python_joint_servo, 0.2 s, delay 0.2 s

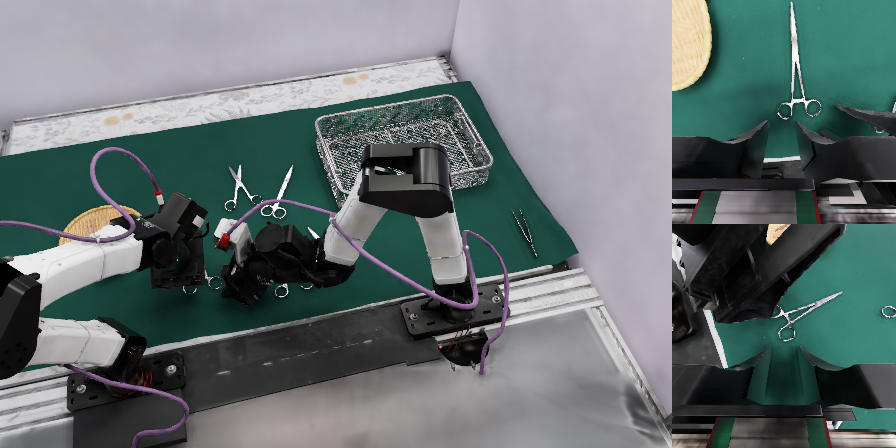R joints 73 107 35 46 10 4, 154 104 27, 43 80 -42, 88 -47 1, 43. L joints -45 61 30 -36 -18 -34, 165 186 41, 48 -4 -87, -11 -99 -2, 43. Camera -510 49 1008, 60 -14 -78, -23 -97 0
right.servo_j([1.273, 1.859, 0.615, 0.809, 0.169, 0.077])
right.gripper.move(0.043)
left.servo_j([-0.789, 1.071, 0.525, -0.629, -0.314, -0.599])
left.gripper.move(0.043)

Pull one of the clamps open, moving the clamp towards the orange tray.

right.servo_j([1.256, 1.955, 0.689, 0.882, 0.151, 0.069])
right.gripper.move(0.044)
left.servo_j([-0.765, 1.151, 0.498, -0.505, -0.300, -0.569])
left.gripper.move(0.044)
